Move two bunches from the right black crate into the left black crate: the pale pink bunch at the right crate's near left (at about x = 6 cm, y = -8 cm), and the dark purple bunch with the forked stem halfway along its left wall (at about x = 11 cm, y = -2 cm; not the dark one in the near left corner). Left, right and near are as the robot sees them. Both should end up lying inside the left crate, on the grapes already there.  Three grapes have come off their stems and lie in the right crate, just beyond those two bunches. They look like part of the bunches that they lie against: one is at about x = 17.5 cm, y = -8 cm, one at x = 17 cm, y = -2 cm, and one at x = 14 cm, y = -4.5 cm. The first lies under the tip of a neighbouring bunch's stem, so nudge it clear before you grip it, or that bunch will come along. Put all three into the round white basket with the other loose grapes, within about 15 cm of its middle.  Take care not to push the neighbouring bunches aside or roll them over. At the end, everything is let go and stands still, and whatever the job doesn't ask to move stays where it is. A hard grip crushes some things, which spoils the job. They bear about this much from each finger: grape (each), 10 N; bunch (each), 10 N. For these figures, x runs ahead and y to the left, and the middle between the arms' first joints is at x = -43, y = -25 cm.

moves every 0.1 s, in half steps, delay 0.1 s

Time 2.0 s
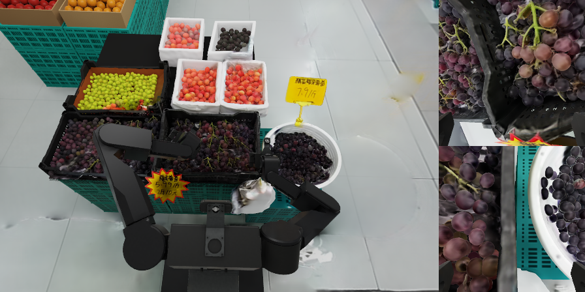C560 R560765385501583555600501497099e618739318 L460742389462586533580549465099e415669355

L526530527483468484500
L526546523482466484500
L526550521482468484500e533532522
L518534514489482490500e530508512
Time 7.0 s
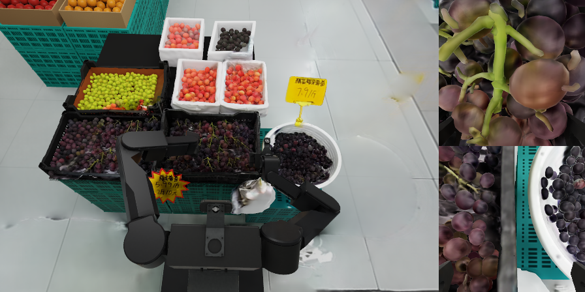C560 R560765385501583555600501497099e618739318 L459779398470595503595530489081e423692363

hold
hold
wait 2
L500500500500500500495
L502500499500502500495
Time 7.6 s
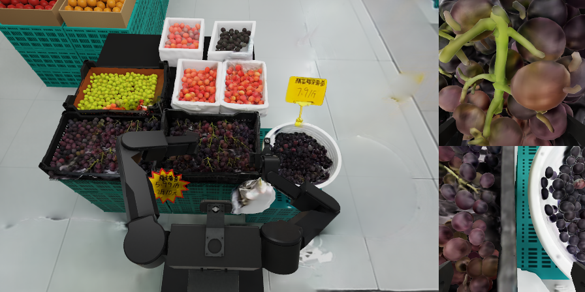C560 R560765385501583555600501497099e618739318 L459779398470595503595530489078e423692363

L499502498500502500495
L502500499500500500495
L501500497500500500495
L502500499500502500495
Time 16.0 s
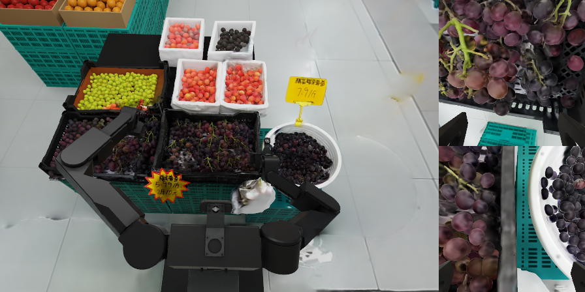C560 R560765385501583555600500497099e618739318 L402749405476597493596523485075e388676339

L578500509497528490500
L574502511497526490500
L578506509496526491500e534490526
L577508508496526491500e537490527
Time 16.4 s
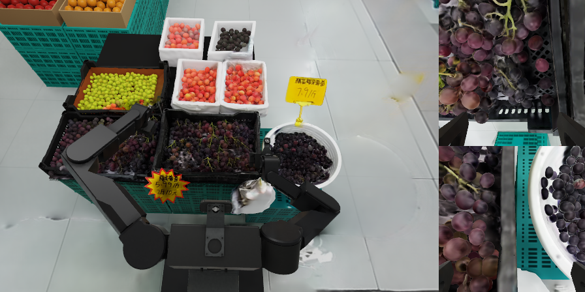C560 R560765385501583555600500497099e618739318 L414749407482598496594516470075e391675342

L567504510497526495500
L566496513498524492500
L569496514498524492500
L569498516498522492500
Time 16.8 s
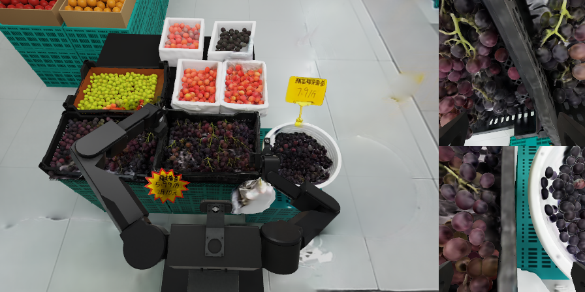C560 R560765385501583555600500497099e618739318 L430750409487599496586509450075e398675347

L569512514498522492500
L563526512497522490500
L560528509496520491500e542508529
L535518508497510495500e534498519
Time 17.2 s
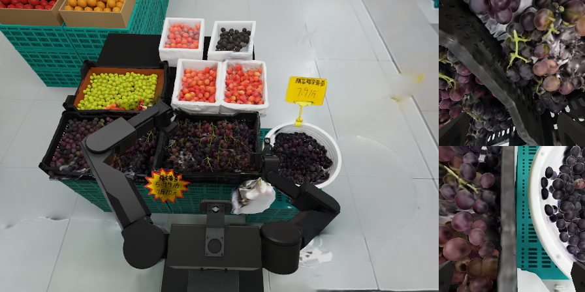C560 R560765385501583555600500497099e618739318 L443752411493600496578503438075e403676351

L510524506499504503500
L501528506501502502500
L501532506
L504538498498502501500
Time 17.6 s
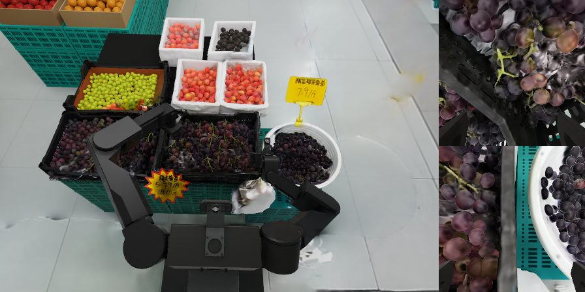C560 R560765385501583555600500497099e618739318 L447755412495600496576501435075e407676354

L502534499
L496526502499502503500
L497522504
L499524503499502503500
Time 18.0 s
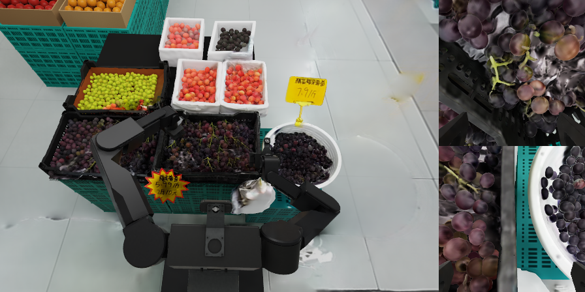C560 R560765385501583555600500497099e618739318 L448760411496600495575500433075e409679355

L500524500
L498524501499502503500
L496518502
L495512503
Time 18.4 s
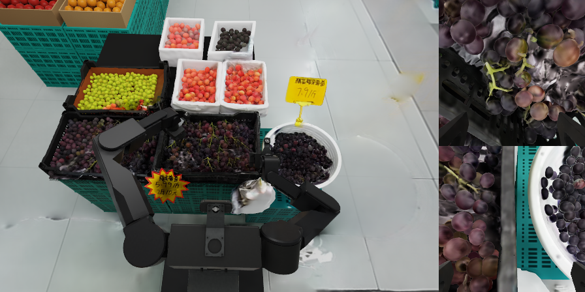C560 R560765385501583555600500497099e618739318 L449762411496600495574499432075e409680356

L493510503
L493508503
L494508501
L497508499
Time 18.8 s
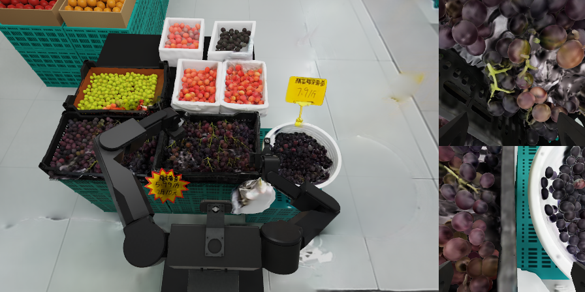C560 R560765385501583555600500497099e618739318 L449763412496600495574500432075e410681356

L500506500
L500502500
hold
hold
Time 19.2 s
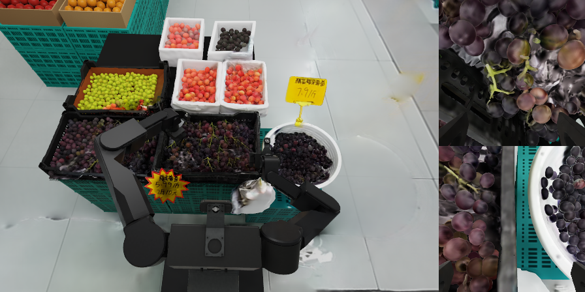C560 R560765385501583555600500497099e618739318 L449764411495600494573500432075e410682357

hold
L495526498
L494554496
L493572490
L495566489
L500544496e496540502
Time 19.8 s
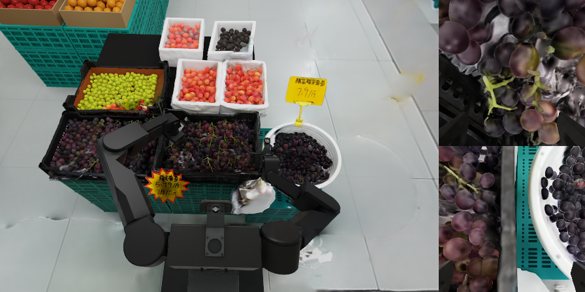C560 R560765385501583555600500497099e618739318 L448775411495600495574500432075e411687358

L500532500e494536501
L505528497499496494500
L498522501
L499512503
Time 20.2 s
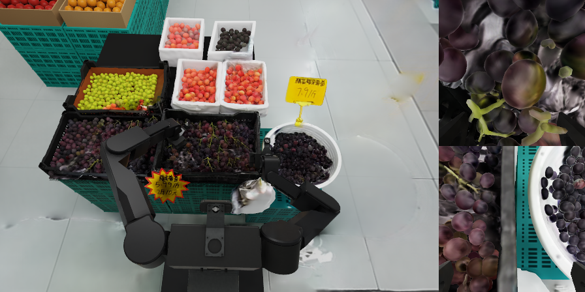C560 R560765385501583555600500497099e618739318 L447782410495600494573500432075e411693358

L499508503
L500510500
L501512502
L502514499
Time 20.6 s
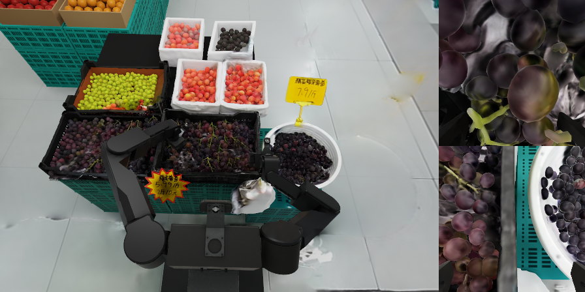C560 R560765385501583555600500497099e618739318 L447783410495600495574500433074e411694358

L502514499
L506508499500500500495
L504502500500500500495
L504500500500502500495e497508499
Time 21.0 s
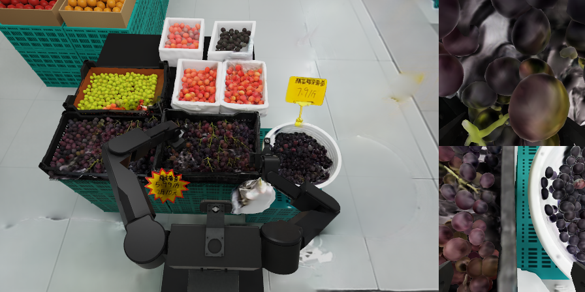C560 R560765385501583555600500497099e618739318 L447786410495600495574500433071e411695358

L503498501500500500495
L506500499498498496495
hold
hold
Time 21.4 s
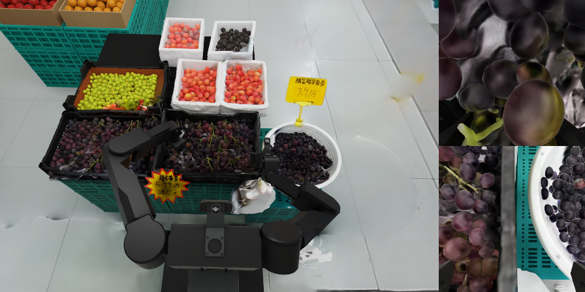C560 R560765385501583555600500497099e618739318 L447786410494600495574501432065e411696359

hold
hold
L501500497500500500495
L499500498500500500495
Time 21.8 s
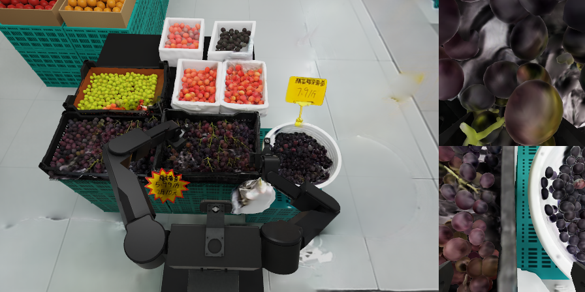C560 R560765385501583555600500497099e618739318 L447785411495600495574501433063e411696359

L501500497500502500495
L504500498500502500495
L502500499500500500495
L500500500500500500495
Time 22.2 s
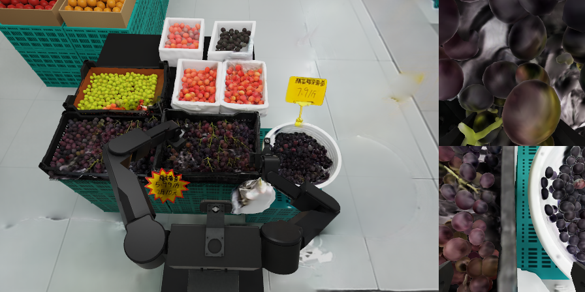C560 R560765385501583555600500497099e618739318 L447785411495600495574501433057e411696359

L500500500500500500495
L500500500500500500495
L500500500500500500495
L500500500500500500508
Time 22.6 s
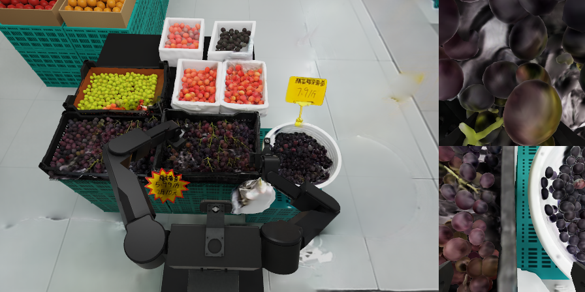C560 R560765385501583555600500497099e618739318 L447785411495600495574501433055e411696359

hold
hold
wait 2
L500484500
L500466500
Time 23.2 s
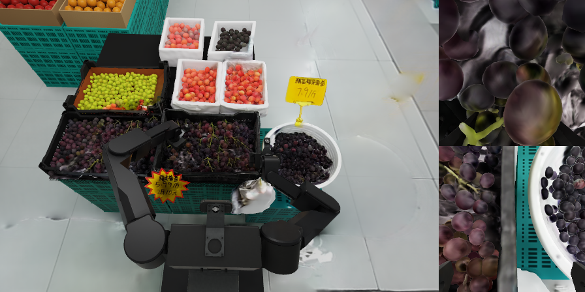C560 R560765385501583555600500497099e618739318 L447785410494600495574501433055e411696358

L500450504
L502436508
L501408515505500497500
L502388514505500497500
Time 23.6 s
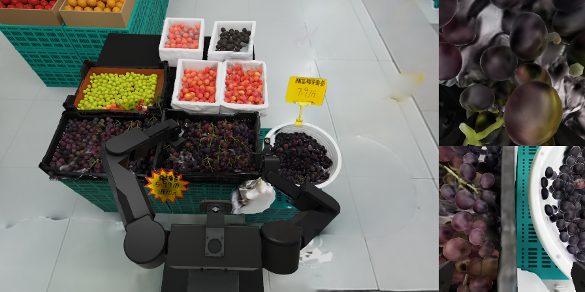C560 R560765385501583555600500497099e618739318 L447780409494599492574499433055e409693357

L502378514507500497500
L503378512507500497500
L481390516510500497500
L461396525513498496500e477430471
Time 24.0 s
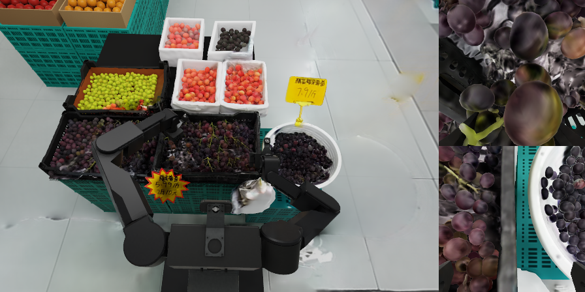C560 R560765385501583555600500497099e618739318 L447759410495600494574500433055e405682354

L437430530514492493500e470450470
L422460537518490496500
L417486535516490497500
L436492524509492500500
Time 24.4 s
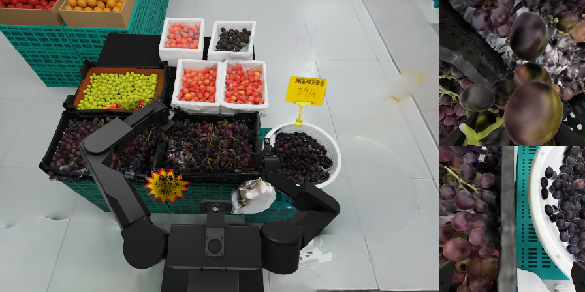C560 R560765385501583555600500497099e618739318 L438751414500600502575501434055e401676350

L439492525508490498500
L434494529512492497500
L414496534516490497500
L429500523510488497500
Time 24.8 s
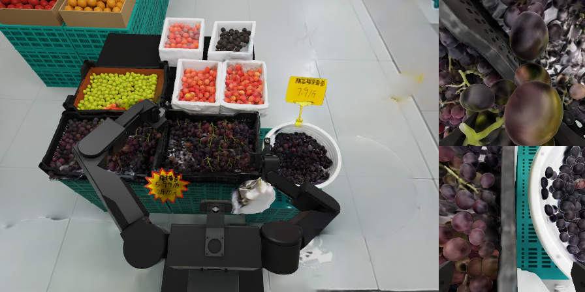C560 R560765385501583555600500497099e618739318 L428750419503600509577504436055e397677347

L434498520508488498500
L438496527512492497500
L422494533513490496500
L433494523510490497500
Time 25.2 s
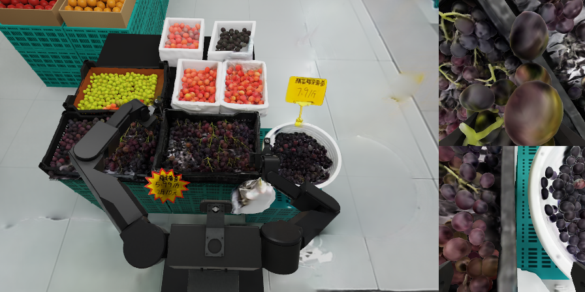C560 R560765385501583555600500497099e618739318 L418751423505599515579505439055e393679345

L430496525510488497500
L434498529513492494500
L416502533515490495500
L433500523511490499500
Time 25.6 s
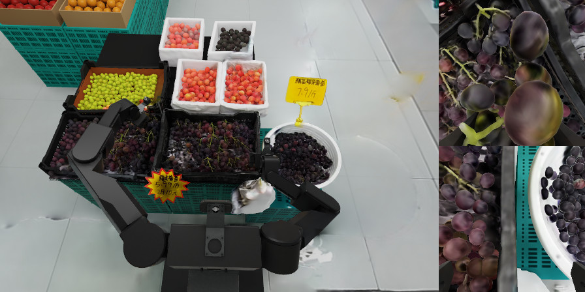C560 R560765385501583555600500497099e618739318 L407751428509597522581506442055e392681344

L438512519508488498500
L442526523510492497500
L433540523508490498500e505542511
L449552518506492499500e509546514
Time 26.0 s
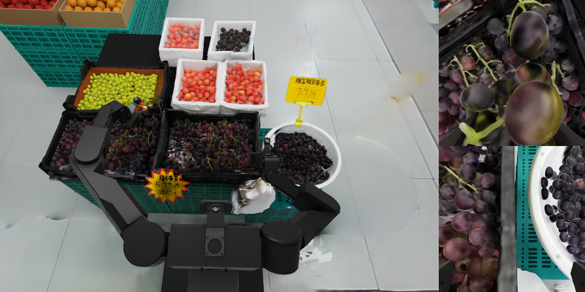C560 R560765385501583555600500497099e618739318 L395755431510595528584508446055e392685345

L476554518507494497500
L485552511
L493544508
L492534506
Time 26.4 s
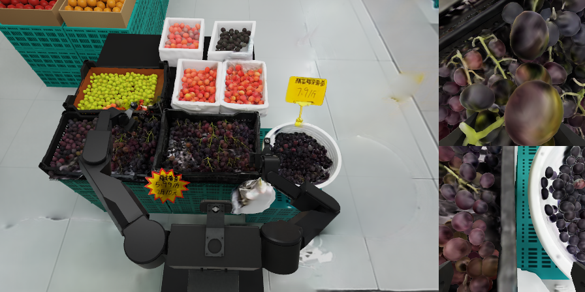C560 R560765385501583555600500497099e618739318 L391768433510594531586507449055e394694348

L493528503
L495524503
L497518504
L498518501
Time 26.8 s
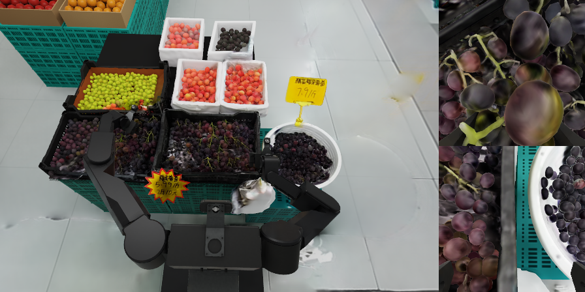C560 R560765385501583555600500497099e618739318 L390772434510594532586508450055e396697349

L496516502
L496518500
L496520500
L496520497
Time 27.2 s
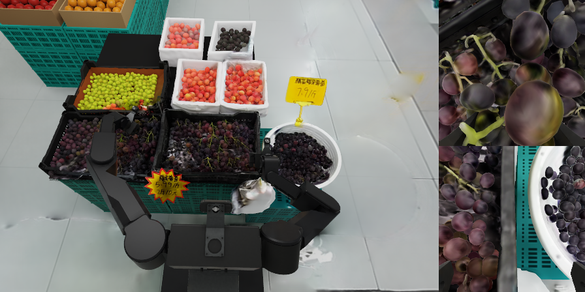C560 R560765385501583555600500497099e618739318 L391775434511594532586508449055e397699350

L495514498
L493506499
L494502501
L494502501
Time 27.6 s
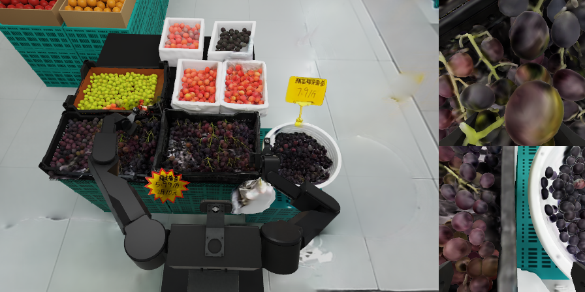C560 R560765385501583555600500497099e618739318 L391777434511594532586507449055e398700351

L494502501
L493502499
L495502498
L495500498
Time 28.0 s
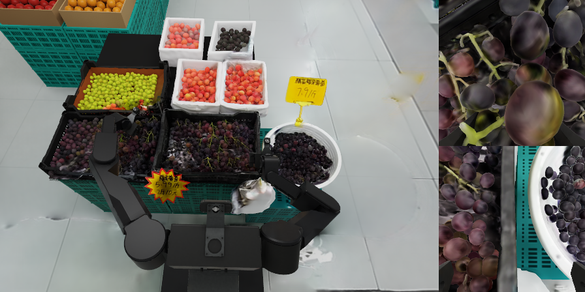C560 R560765385501583555600500497099e618739318 L390777434510594532586508449055e398700351

L497500499
hold
L497498499500498500514
L498500501500500500514
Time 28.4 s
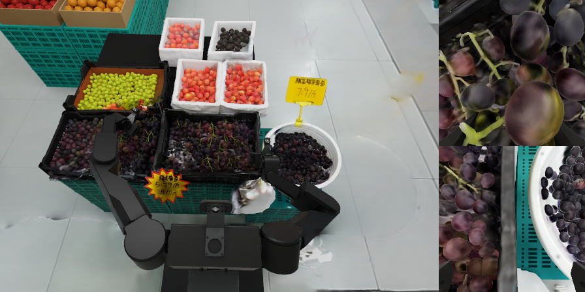C560 R560765385501583555600500497099e618739318 L390777434510594532586508450057e398700351

L504500500502502499509
hold
L504500500
L504498500
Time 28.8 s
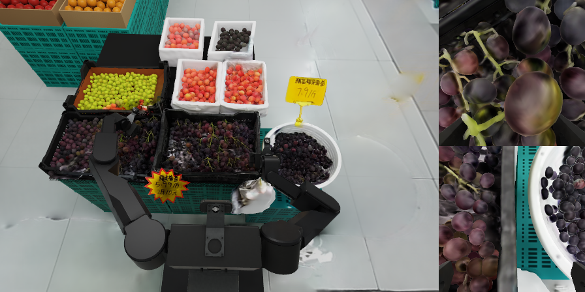C560 R560765385501583555600500497099e618739318 L389777434509594533586509450067e398700351

L503466501
L503434501
L507392505504500498500
L516370510506498495500
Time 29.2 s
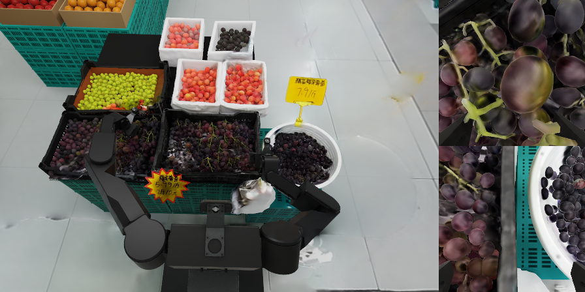C560 R560765385501583555600500497099e618739318 L388773432507595529586509450067e395697349

L547398500505496493495
L567434488505494491495
L584458476500500491495e462484463
L588470476500498491495e470494470
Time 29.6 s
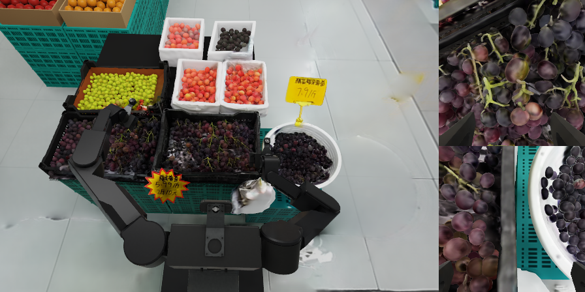C560 R560765385501583555600500497099e618739318 L395757429507595530590507457062e388688342

L590476479504494489495
L586492468498496492495
L588490467498496492495
L587486469500494491495
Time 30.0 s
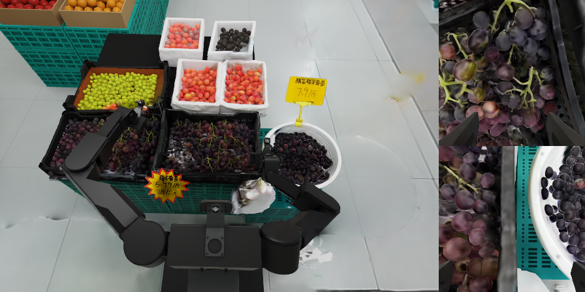C560 R560765385501583555600500497099e618739318 L409756425507595530594504466054e384687339

L586484472500494491495
L584482471501494493495
L586484470501492493495
L591482472500494491495e505510506
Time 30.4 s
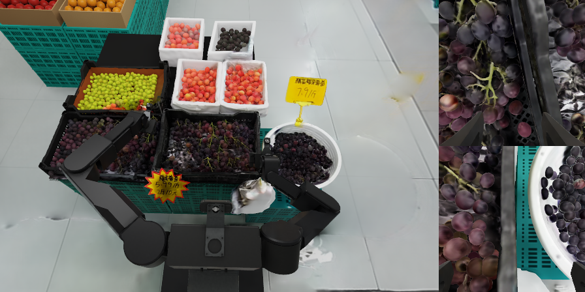C560 R560765385501583555600500497099e618739318 L421756419507595530597500476047e384688339

L592484474500496491495e510514511
L597496471500496491495
L592508465497496493495
L588524471497496493500
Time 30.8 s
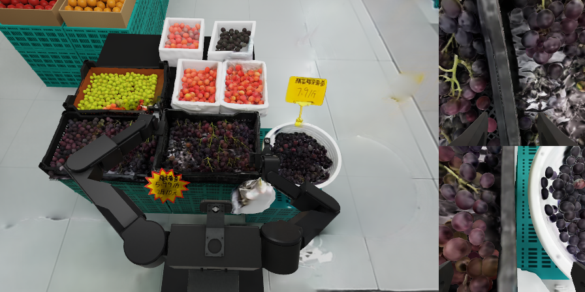C560 R560765385501583555600500497099e618739318 L433754415508595531598497483040e386689340

L580534482499496494500
L573546481497498493500
L549530486497500495500
L529524495
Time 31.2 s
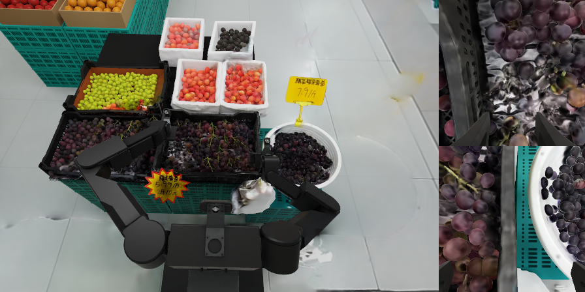C560 R560765385501583555600500497099e618739318 L445761412509595531599494487038e390693345

L518524505
L518534505
L517532503
L508522507
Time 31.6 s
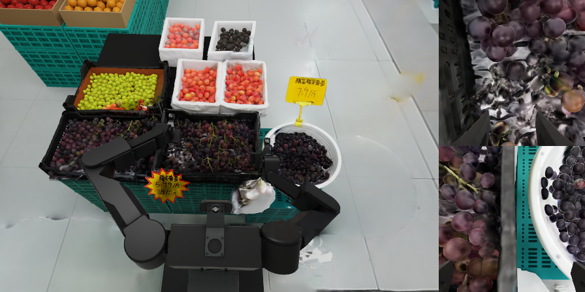C560 R560765385501583555600500497099e618739318 L449766412511595530599493486038e392697347

L504518509
L508518507e507522505
L510518506e507524505
L509518505
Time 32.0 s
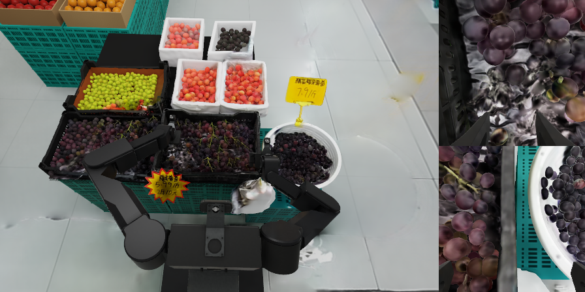C560 R560765385501583555600500497099e618739318 L449769412511595530599493486038e393699347

L506514508
L504506509
L505502506
L505498506
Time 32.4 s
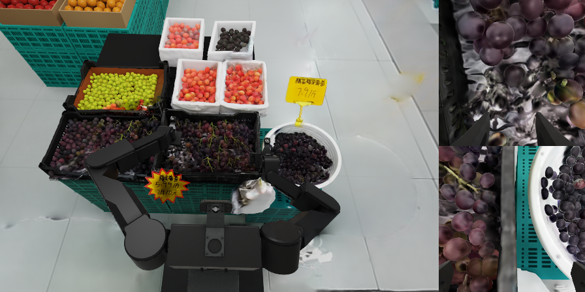C560 R560765385501583555600500497099e618739318 L449772412511595529599493486038e394701348

L505500506
L505500506
L505500506
L504500503
hold
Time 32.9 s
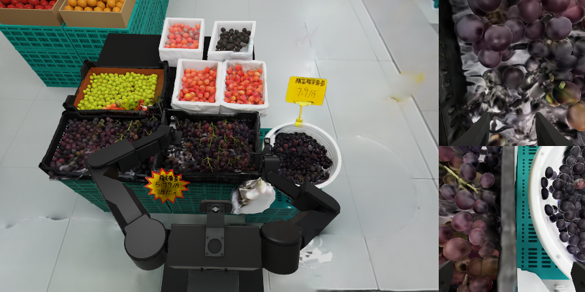C560 R560765385501583555600500497099e618739318 L450772413511595530599492486038e394701348

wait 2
L503522510
L506542517
L504538509
L502534508
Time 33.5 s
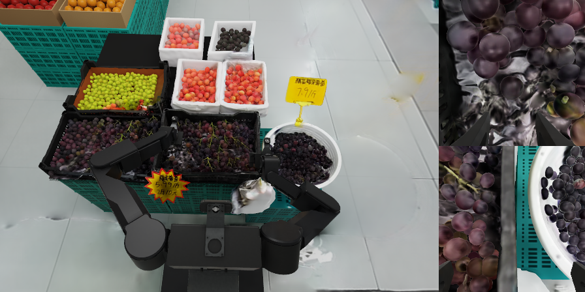C560 R560765385501583555600500497099e618739318 L451776415512595530599492486038e396704349

L497530512
L501536511
L501528502
L500518504
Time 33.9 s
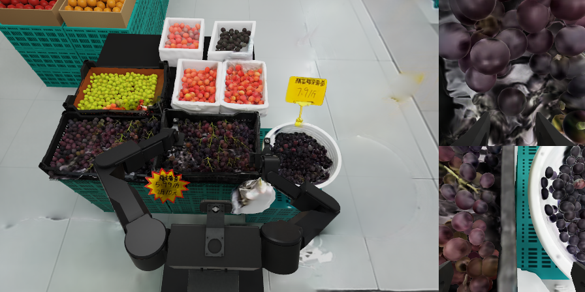C560 R560765385501583555600500497099e618739318 L452782417512595530599492486038e398707351

L499516507
L500520504
L501518502
L501514502
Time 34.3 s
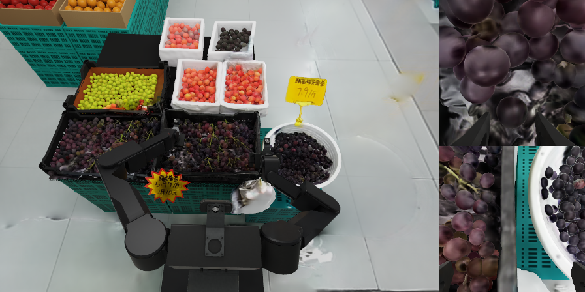C560 R560765385501583555600500497099e618739318 L452784418512595530599492486038e400709351

L499514503
L501518502
L500516500
L500508500498498501495
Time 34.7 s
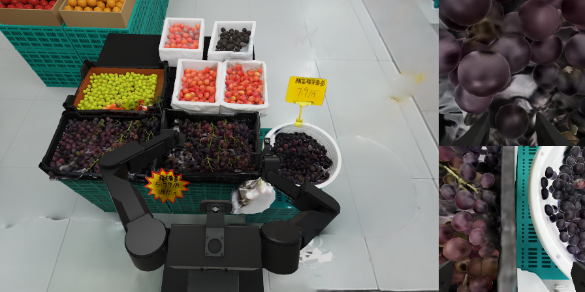C560 R560765385501583555600500497099e618739318 L452787419512595530599492487038e401710352

L498502501498500501495
L499502498500500500495
hold
hold
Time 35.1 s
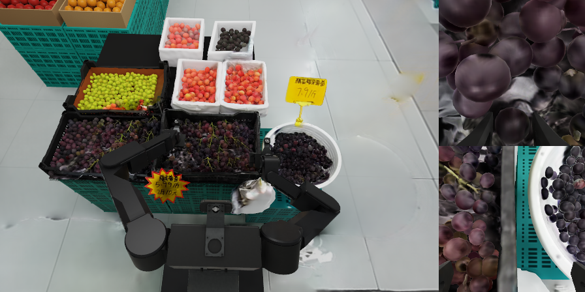C560 R560765385501583555600500497099e618739318 L452787419512594531599492487031e401711352

hold
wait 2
L497502499498500501495
L499502498498500501495
L500500500500500500495
